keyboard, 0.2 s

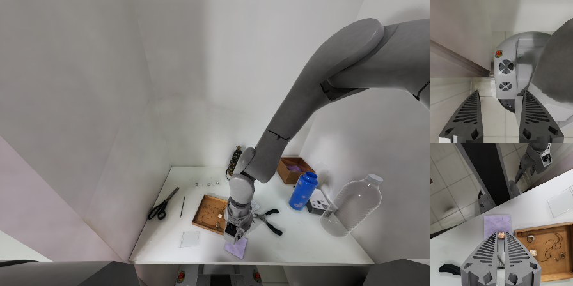R 82 605 259, 0 100 0, -89 0 45, 18. L -201 922 60, 0 98 18, 100 0 0, 119. Base. Camera 631, 0 50 87, 100 0 0

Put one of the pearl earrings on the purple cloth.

R> w3 z14
